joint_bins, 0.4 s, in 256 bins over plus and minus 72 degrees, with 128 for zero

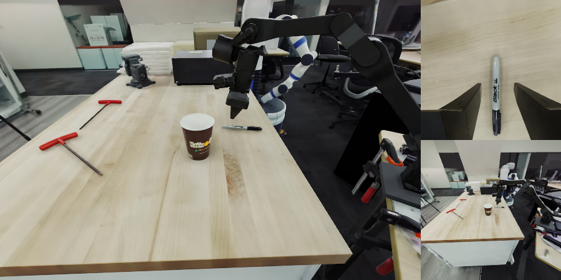R joints 2 137 132 -75 -5 -20, 501 35 60, 16 9 -98, 39 -92 -2, 37. Camera 255 547 334, 46 -69 -56, -84 -55 -1

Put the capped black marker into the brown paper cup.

128 133 130 129 128 128 105
